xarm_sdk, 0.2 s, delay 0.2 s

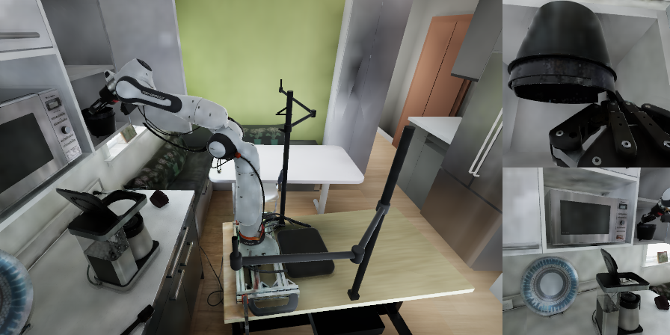R 690 -205 652, 81 -2 -58, 1 100 -1, 4. Camera 79 891 976, -8 -86 -50, -100 9 0
arm.set_servo_cartesian([690.1, -205.1, 651.5, -178.7, 54.5, -179.8])
arm.set_gripper_position(42)

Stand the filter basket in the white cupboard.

arm.set_servo_cartesian([741.3, -216.0, 653.2, -179.4, 55.0, -180.6])
arm.set_gripper_position(4)
